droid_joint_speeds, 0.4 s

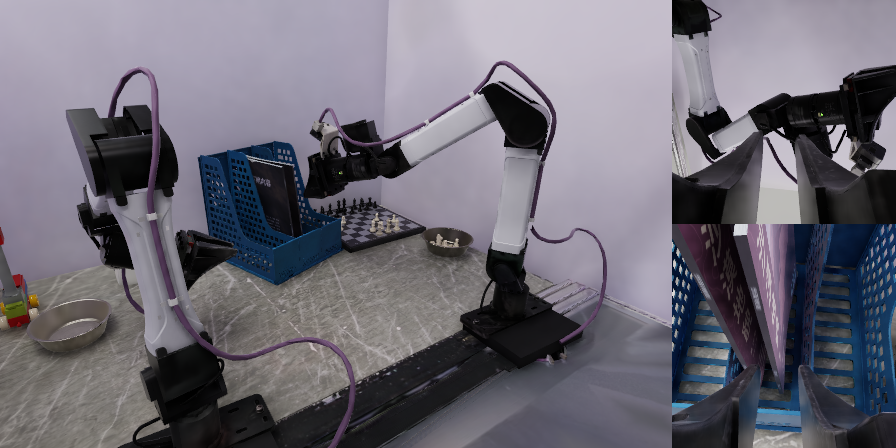R joints 32 91 56 18 8 -2, 417 -70 205, 88 39 -28, 42 -90 7, 23. L joints 9 106 63 -73 62 -59, 265 179 163, -6 -91 -41, 100 -8 4, 20. Camera -449 343 506, 81 -45 -38, -49 -87 0

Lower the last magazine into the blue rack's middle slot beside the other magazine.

done
